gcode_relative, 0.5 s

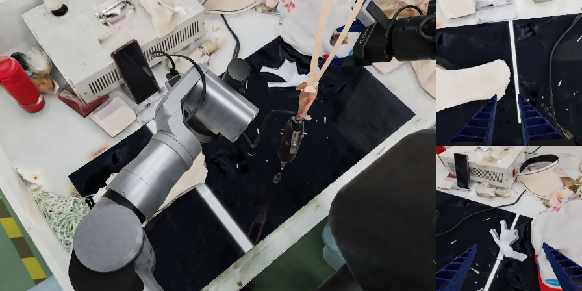R 439 -413 169, 76 32 -57, 38 -92 -2, 103. L 456 -38 140, 31 -5 -95, -10 -100 2, 34. Camera 131 165 963, 31 -25 -92, -62 -79 0

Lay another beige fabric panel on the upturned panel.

T2 G91 G1 X0.4 Y0.7 Z-0.8 A0.0 B0.0 C0.0 S34.8
